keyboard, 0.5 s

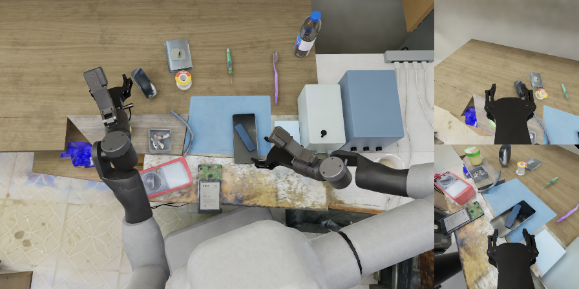R 133 1095 283, -64 65 41, 54 -1 84, 70. L -285 930 426, -27 46 85, 95 -2 31, 72. Camera 1142, 0 96 26, 100 0 0

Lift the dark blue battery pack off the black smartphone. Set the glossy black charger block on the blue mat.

R> a21 r15 w19 k1 e13 L> d42 f44 w34 k9 q5 l4
